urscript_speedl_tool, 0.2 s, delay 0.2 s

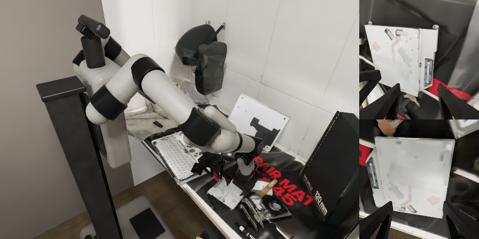R 227 744 585, -15 98 14, 73 21 -65, 59. L 158 740 651, 30 91 -28, -68 41 61, 44. Camera 802, 0 56 83, 100 0 0

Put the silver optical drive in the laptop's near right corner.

speedl(in_tool([0.005, 0.026, 0.007, 0.01, 0.30, -0.01]), a=5) # right
rq_move(85) # right
speedl(in_tool([-0.019, -0.011, 0.046, 0.00, 0.00, 0.00]), a=5) # left
rq_move(128) # left
